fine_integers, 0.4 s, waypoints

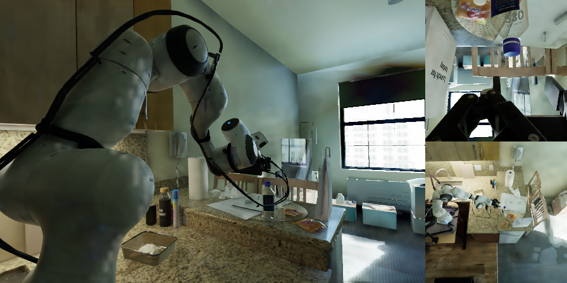R 789 43 364, 82 2 -58, -1 100 2, 56. Camera -120 -338 490, 81 59 1, 59 -81 -2
78907,4275,36391,4,21886,230,5579

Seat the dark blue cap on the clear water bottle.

78542,4078,36376,-198,21809,75,5631
